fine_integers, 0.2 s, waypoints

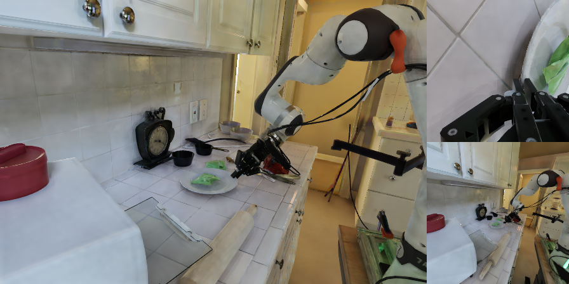R 522 -267 30, 55 46 -70, 55 44 71, 8. Camera 325 624 455, 30 -90 -31, -94 -33 6
52212,-26698,2998,11290,23787,9991,793

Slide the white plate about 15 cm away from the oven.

52207,-26724,2971,11295,23790,9979,241
